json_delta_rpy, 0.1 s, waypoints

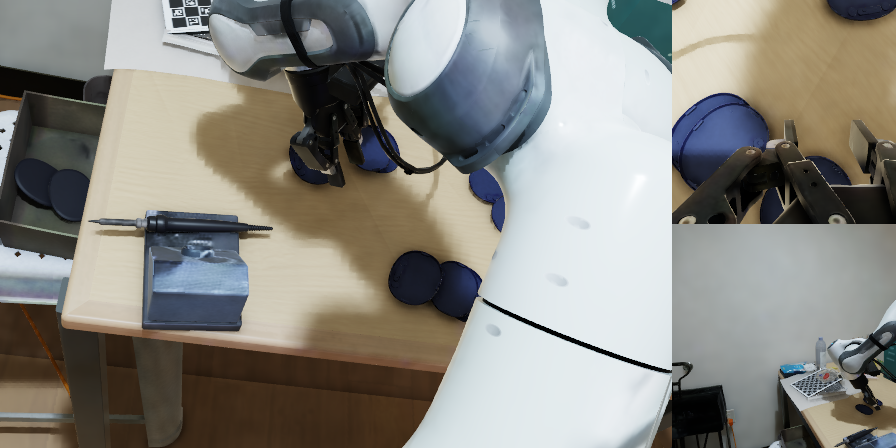R 538 -251 43, -46 -34 -82, -58 81 -1, 43. Camera 39 193 867, 42 -40 -82, -34 -90 26

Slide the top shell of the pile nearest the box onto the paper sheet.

{"arm": {"position": {"x": 4.5, "y": -3.7, "z": -19.6}, "rotation": {"roll": -1.9, "pitch": 4.3, "yaw": 2.1}}}
